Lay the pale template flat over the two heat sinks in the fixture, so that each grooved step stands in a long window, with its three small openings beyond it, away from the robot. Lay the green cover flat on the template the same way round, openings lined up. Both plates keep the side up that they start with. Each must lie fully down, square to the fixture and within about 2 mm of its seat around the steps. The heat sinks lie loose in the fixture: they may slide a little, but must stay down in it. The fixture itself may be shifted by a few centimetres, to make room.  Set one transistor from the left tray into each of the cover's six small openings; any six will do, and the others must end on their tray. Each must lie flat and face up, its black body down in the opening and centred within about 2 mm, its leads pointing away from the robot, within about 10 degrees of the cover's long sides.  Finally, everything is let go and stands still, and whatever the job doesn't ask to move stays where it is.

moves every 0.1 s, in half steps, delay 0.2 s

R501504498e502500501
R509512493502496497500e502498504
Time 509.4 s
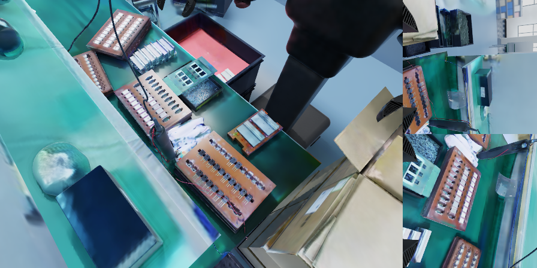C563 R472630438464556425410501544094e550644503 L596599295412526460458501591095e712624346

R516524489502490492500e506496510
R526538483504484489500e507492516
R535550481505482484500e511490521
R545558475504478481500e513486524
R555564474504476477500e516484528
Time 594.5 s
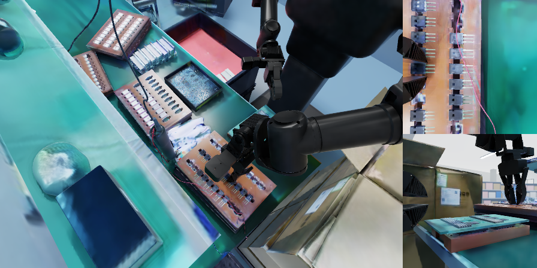C563 R575668374500500400500600500009e582639516 L523672300485597483432502573015e609588314

L500500500500500500494
L501500498500500500494
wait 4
L500498500
L500496500
L500492500
L500488500
L502482501
L504478505
L510480515
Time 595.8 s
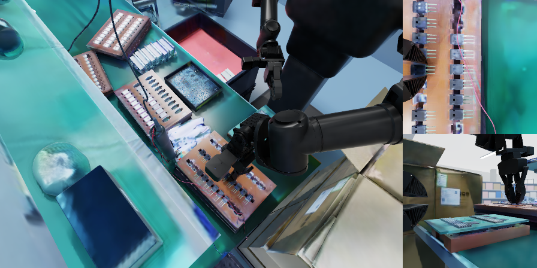C563 R575668374500500400500600500009e582639516 L523671300485598484432502573015e610587313

L517484526
L529490545
L536494556500504500490
L530498551e535512481
L531496549502504501490e534514483
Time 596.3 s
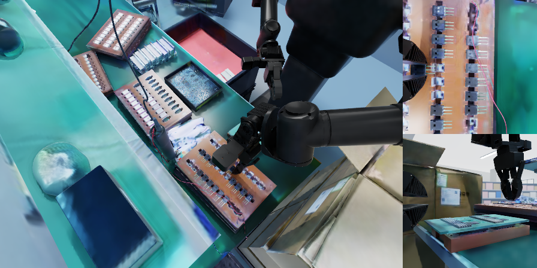C563 R575668374500500400500600500009e582639516 L529668308485597484432502573015e617586309

L536500556502504501490
L536500554
L535500555500504500490
L538500557502504501490
L536502554
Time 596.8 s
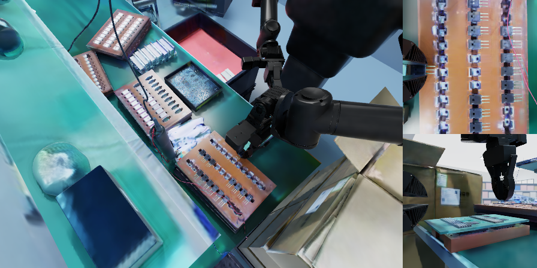C563 R575668374500500400500600500009e582639516 L538668320484598484434501575015e625588306

L537506552500504500490
L539508556500506500490e515492495
L537508552e511488497
L536506549
L540506554500504500490
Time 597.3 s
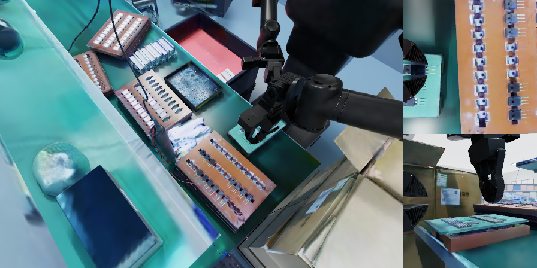C563 R575668374500500400500600500009e582639516 L547670334484598486437500577015e629589304

L538508553
L535510547500504500490
L531508542e497490501
L530508539501504498490e495484501
L513500522
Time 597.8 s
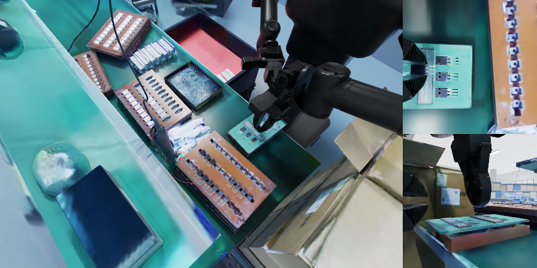C563 R575668374500500400500600500009e582639516 L556672346483598487438500579015e631589303

L510504518
L510506518
L514508520
L509506512e491482504
L507508509e488478505
